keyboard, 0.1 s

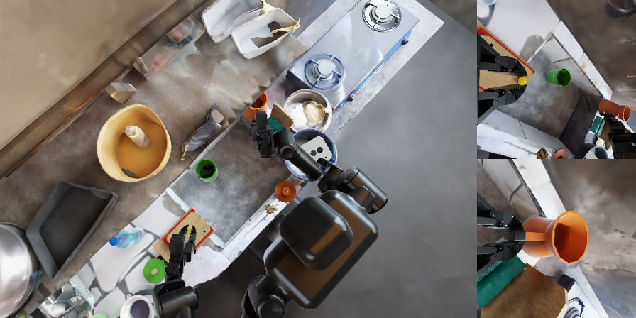R 93 1261 424, -8 71 70, 99 -1 12, 16. L -201 1156 -77, 10 77 63, 99 0 -16, 16. Camera 1472, 0 98 19, 100 0 0

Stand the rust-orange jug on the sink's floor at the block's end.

R> a7 r10 s13 q5 x16 L> x16
